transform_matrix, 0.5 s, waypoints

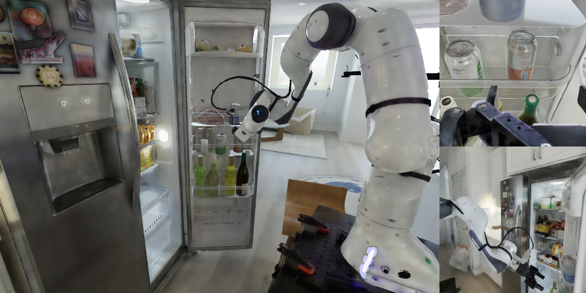R 618 -369 1057, 57 -69 -45, -77 -64 1, 88. Camera 73 629 1342, 55 -78 -30, -81 -58 2
matrix: 0.300 -0.768 0.566 0.618 -0.341 -0.641 -0.688 -0.369 0.891 0.013 -0.454 1.057; gripper: 0.088

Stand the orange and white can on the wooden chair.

matrix: 0.289 -0.769 0.570 0.630 -0.347 -0.640 -0.686 -0.380 0.892 0.001 -0.452 1.055
